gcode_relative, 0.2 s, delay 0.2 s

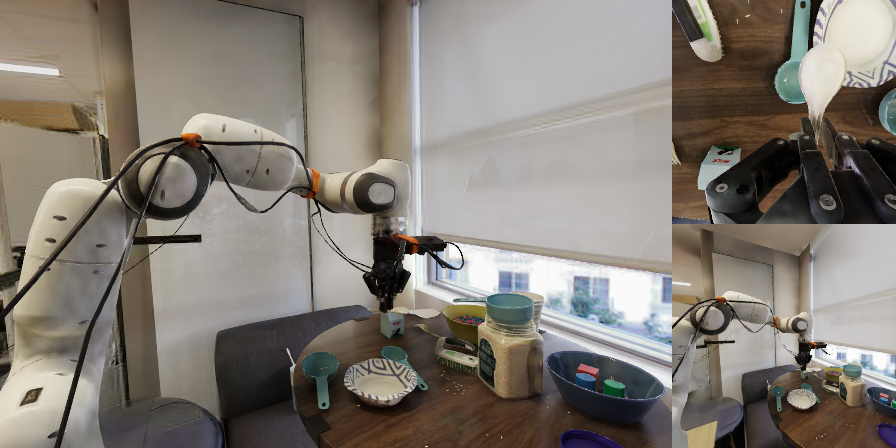R 611 84 146, -5 2 -100, -99 -10 5, 14. Camera 172 -563 407, 43 90 -8, 90 -43 -2

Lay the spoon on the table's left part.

G91 G1 X-4.7 Y15.4 Z-2.6 A1.0 B0.6 C8.3 S0.0
